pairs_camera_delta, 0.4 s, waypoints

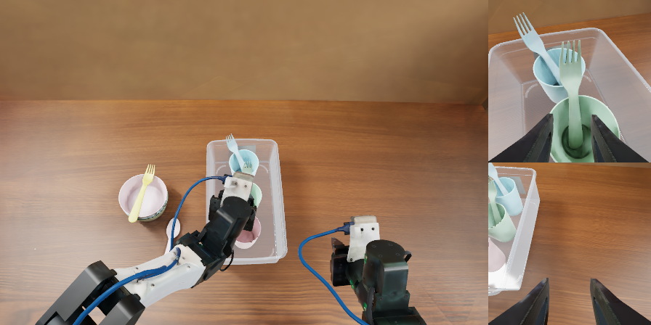R 204 163 763, -8 -37 93, 100 -6 6, 38. L -7 72 887, 22 -51 83, 97 22 -13, 33. Camera 933, 2 -48 -88

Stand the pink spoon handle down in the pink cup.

R: position x=+0 y=+0 z=+0 grip=+1 | L: position x=-76 y=+20 z=-54 rotation rx=-21.5 ry=-8.6 rz=-0.8 grip=+1
